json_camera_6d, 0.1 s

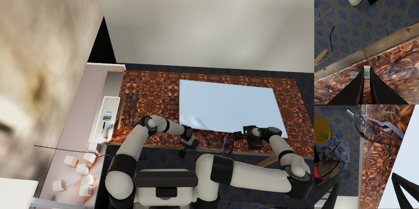R 520 212 1086, 1 51 86, -1 -86 51, 89. L 206 260 1219, 10 40 91, -82 -48 31, 9. Camera 1205, -1 -52 -86
{"right": {"position": [0.520, 0.212, 1.086], "rotation": [-1.000, 0.012, 0.002, -0.009, -0.858, 0.513], "gripper": 0.089}, "left": {"position": [0.206, 0.260, 1.219], "rotation": [-0.561, 0.780, -0.279, -0.822, -0.481, 0.306], "gripper": 0.009}}

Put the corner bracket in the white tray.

{"right": {"position": [0.520, 0.212, 1.086], "rotation": [-1.000, 0.013, 0.003, -0.009, -0.858, 0.514], "gripper": 0.089}, "left": {"position": [0.181, 0.226, 1.189], "rotation": [-0.468, 0.827, -0.313, -0.879, -0.399, 0.260], "gripper": 0.000}}
